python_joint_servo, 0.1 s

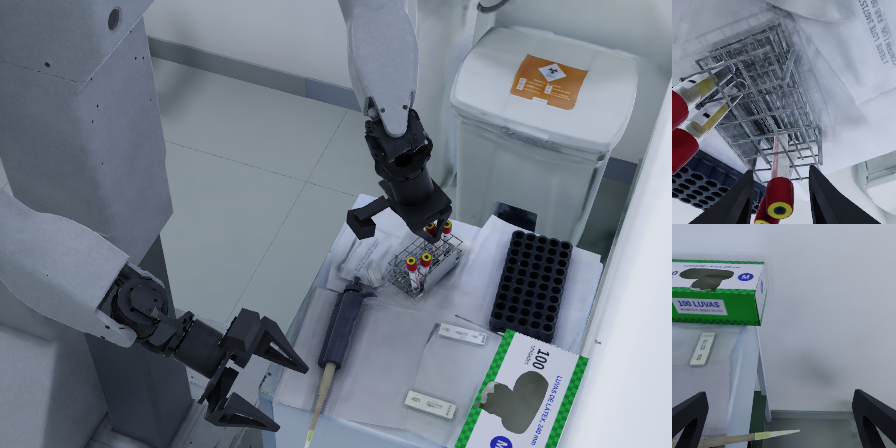R joints 31 -5 1 98 -6 0 -1, 413 -243 137, 93 0 -38, 0 -100 -1, 89. L joints 41 37 -90 -85 -45 23 56, 481 132 75, 25 11 -96, -73 67 -11, 34. Torso joints -37. Base. Camera 724 -864 1248, -24 61 -75, 93 36 0
right.servo_j([0.536, -0.093, 0.016, 1.716, -0.099, 0.007, -0.024])
right.gripper.move(0.089)
left.servo_j([0.717, 0.640, -1.566, -1.483, -0.782, 0.408, 0.984])
left.gripper.move(0.034)
torso.move(-0.037)
base.move(0.000, 0.000, 0.000)

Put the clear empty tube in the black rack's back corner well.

right.gripper.move(0.090)
left.servo_j([0.717, 0.639, -1.566, -1.482, -0.782, 0.407, 0.984])
left.gripper.move(0.026)
